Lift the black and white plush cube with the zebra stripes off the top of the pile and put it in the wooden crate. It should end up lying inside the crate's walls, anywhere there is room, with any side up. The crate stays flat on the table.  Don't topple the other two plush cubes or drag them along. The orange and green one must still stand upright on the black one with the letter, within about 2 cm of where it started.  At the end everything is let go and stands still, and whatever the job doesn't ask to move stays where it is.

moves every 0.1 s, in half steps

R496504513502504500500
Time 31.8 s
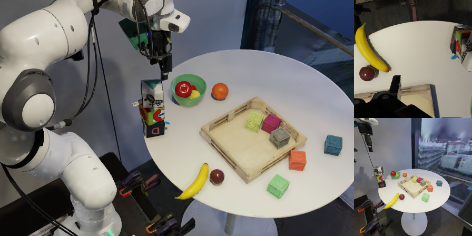C548 R490699480496599490460508592088e419632392

R491508528502508498500
R483518554504516497500
R475528577506520497500
R476526573506518499500
R477534577506518499500
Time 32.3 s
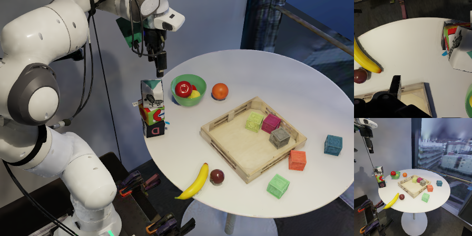C548 R487703488497600492468507594088e420631394

R479538579506520499500
R479540579508520499500
R480552574508520499500
R481558566506520499500
R483560556506518499500
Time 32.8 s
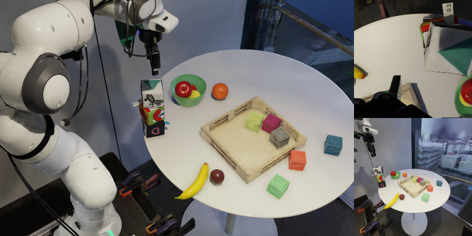C548 R483711500499600495478505597088e424631399

R488546539504514501500
R493540528506514501500
R495534519506516499500
R494532515506516499500
R492530514506514499500
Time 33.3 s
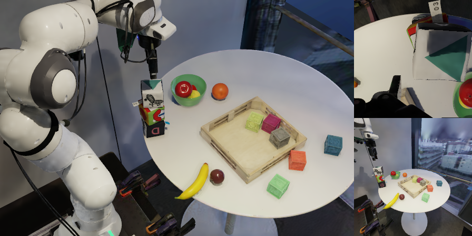C548 R482719504499600497485503599088e426630401

R494526511504512499500
R496520511504510499500
R497518509504510499500
R497518509504510499500
R497520507504510499500
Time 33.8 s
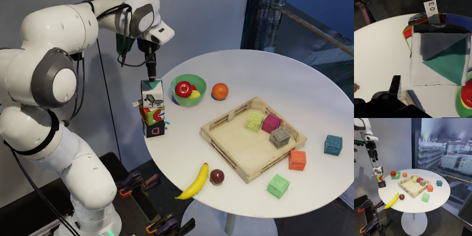C548 R482723505500600498490502599088e426630402

R497518507504510501500
R499512506504508501500
R499508506504506501500
R499504506
R499502506
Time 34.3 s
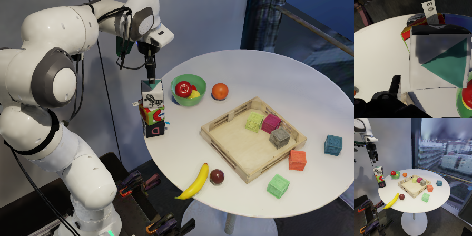C548 R482724505500600499492501600088e426630402

R499500506
R499500506
hold
hold
hold
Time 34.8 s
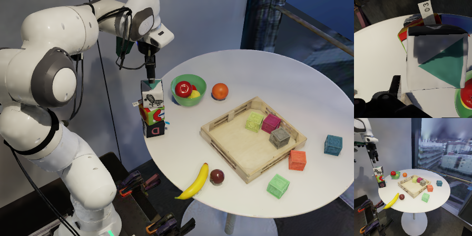C548 R482725506500600500493500600088e426630402

hold
hold
R500518498
R497538496
R497562496
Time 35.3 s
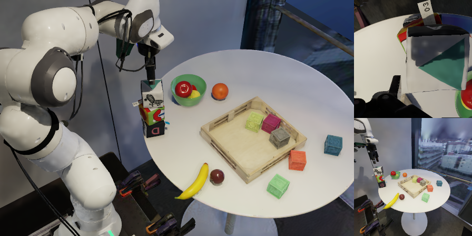C548 R482727506500600500494500600088e426630403

R498578498
R500582500
R500580500
R502566500
R502556502
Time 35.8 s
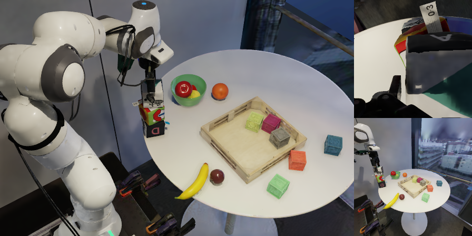C548 R481741506499600501494499600088e430630406

R504540501
R504528501
R506516501497498496460
R506508499497498496460
R506504499497498496460
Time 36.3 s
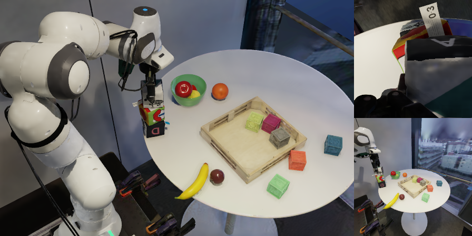C548 R481745506498600501495499600073e432630407

R506504499497498496460
R506504499497498496460
R506504499497498496460
R506504499497498496460
R504504499
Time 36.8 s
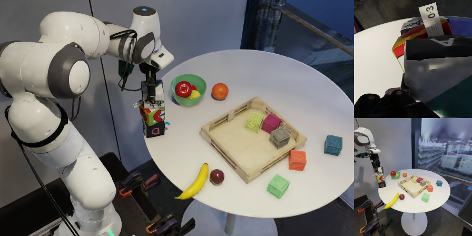C548 R481745506500600500494499600071e432630407

hold
hold
hold
R500484500
R500470500
R500444500
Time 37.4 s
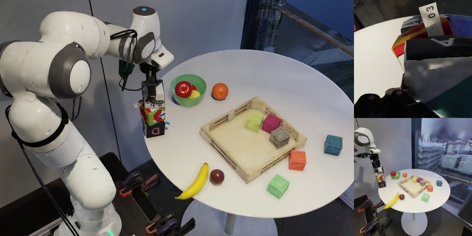C548 R482745506501600501494500600071e432630407

R498422498
R497428494
R496442490
R494462489
R494476487
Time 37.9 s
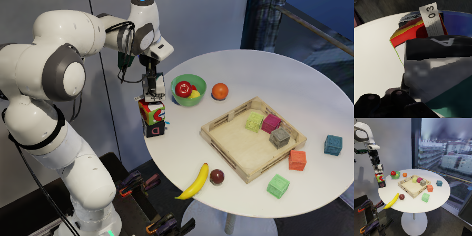C548 R482738507502600501494499600071e430630406

R494482487
R494482489
R492482491
R491486497
R492490499
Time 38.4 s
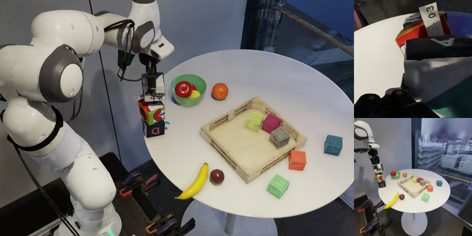C548 R482736506501600500494500600071e429630405

R494496501
R496502501
R498504500
R500504500
R500504500
R500504500
R500504500
R500504500
R500504500
R500504500
R500504500
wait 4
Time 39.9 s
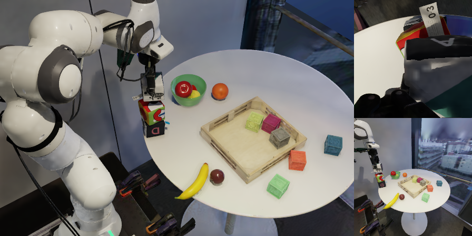C548 R481735505500600500494500600071e428630404

hold
R520500497
R537498492
R564498485
R586498479
R594500478
R602500479
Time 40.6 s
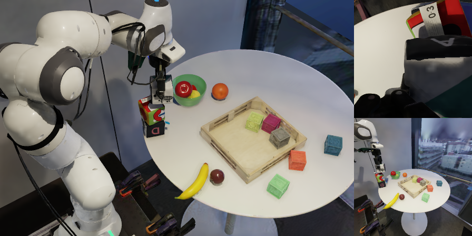C548 R491736501498600500495500600071e431630405

R606502480
R609502484
R587502489
R590504491
R593506488
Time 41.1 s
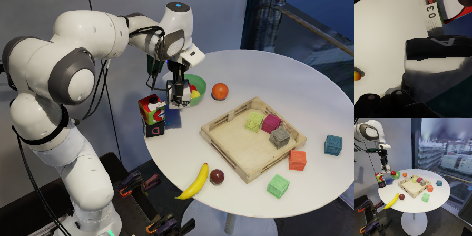C548 R506737497498600500495499600071e437630407

R603508485
R587508489
R591510489
R595512488
R605514484
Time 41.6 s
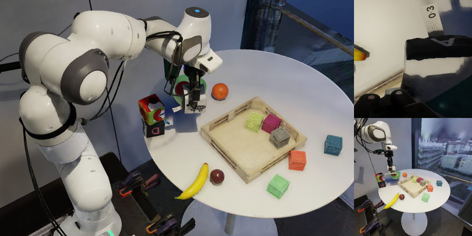C548 R520739493498600500495499600071e444630410

R589512489
R591516489
R595518488
R603522487
R589516489
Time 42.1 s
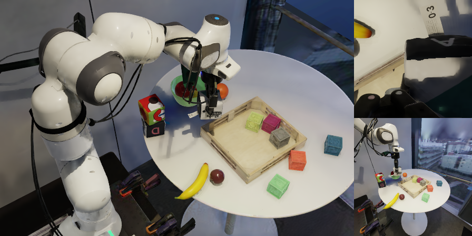C548 R534743488498600500495499600071e453632412

R591522489
R593526488
R601530485
R587524489
R589530489
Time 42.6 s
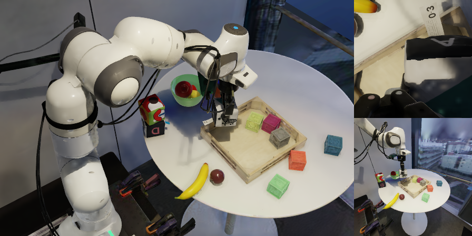C548 R547748485498600500495499600071e463634415

R591534489
R597540488499498494490
R583532490
R582542490
R580550493
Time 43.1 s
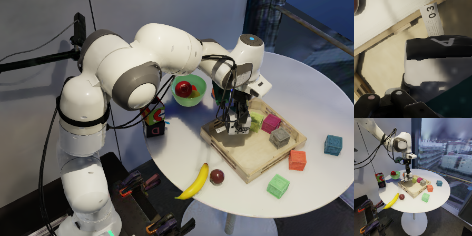C548 R559756481498600500496500600071e472639417

R583558490499496494490
R572548494499496496490
R558560496
R545566502499496494490
R535570504499498494490
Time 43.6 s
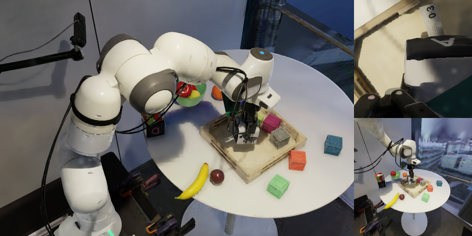C548 R567768479497600500495500600071e481644419

R529556505499498494490
R525548506499498494490
R525538506499498494490
R523532506499498492490
R521528507499500492490
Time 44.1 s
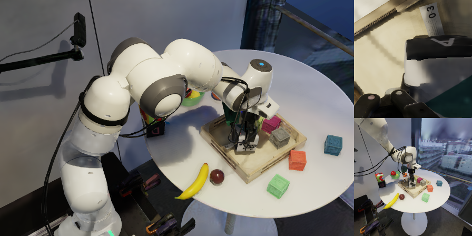C548 R567777479497600500494500600071e486648421

R521524507499500492490
R519516507499500494490
R519512507499500494490
R519512507499500492490
R519512507499500492490
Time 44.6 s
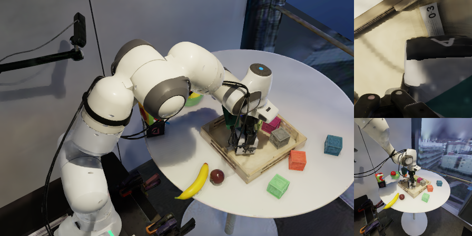C548 R568782479497600500494499600071e488650422

R519514507499500492490
R517510505499500494490
R519504505499502494490
R519500505499502492490
R519498505499502492490
R517498505499500492490
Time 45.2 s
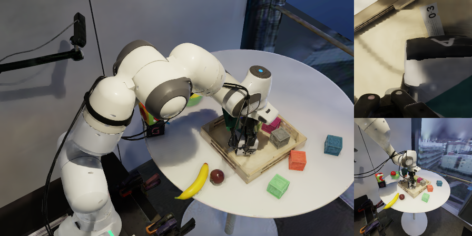C548 R568784479497600500494499600071e489651422

R517498505499500494490
R513498506
R509500505
R507500503
hold
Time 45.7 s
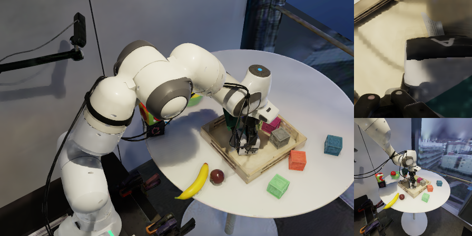C548 R570783480500600500494500600071e490651422

hold
hold
hold
hold
R498498500500500500517
R498498500500500500517
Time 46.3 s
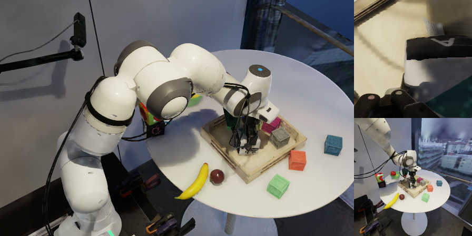C548 R570783480500600500494500600073e490651423

R498498500500500500517
R498498500500500500512
hold
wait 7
R500484498
R500470500
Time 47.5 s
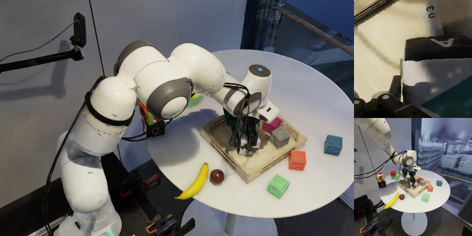C548 R570783480500600500494500600088e489651422

R498438498
R495408497
R491384495
R485368496
R481386497
